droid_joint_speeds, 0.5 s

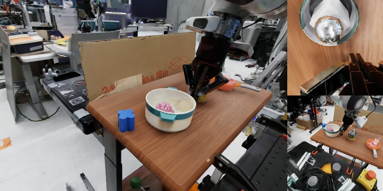R joints -23 21 24 -137 14 155 -103, 500 54 39, -1 26 -97, -100 1 1, 6. Camera 268 428 264, 68 -55 -48, -60 -79 6

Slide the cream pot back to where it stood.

[0.07, 0.01, 0.00, 0.00, 0.01, 0.03, 0.05, 0.93]
